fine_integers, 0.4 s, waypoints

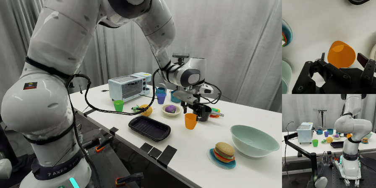R 635 -99 80, 8 -2 -100, 19 98 -1, 88. Camera 28 -379 468, 58 73 -37, 78 -62 0
63491,-9937,7965,2903,30433,-202,8760

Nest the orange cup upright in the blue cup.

64127,-9866,6961,2881,30120,-144,8760
